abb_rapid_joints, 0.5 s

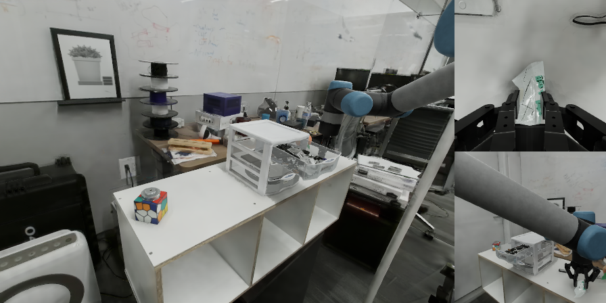R joints -219 -43 73 -120 -90 -60, 671 -367 26, 1 -1 -100, 36 -93 1, 26. Camera 288 477 375, 70 -60 -39, -63 -77 7
MoveAbsJ [-218.8,-43.5,72.8,-119.8,-90.0,-59.8], vmax, fine, tool0;
g_MoveTo 26.2;

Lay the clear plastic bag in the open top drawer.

MoveAbsJ [-218.4,-47.0,73.3,-117.4,-90.0,-66.6], vmax, fine, tool0;
g_MoveTo 0.0;
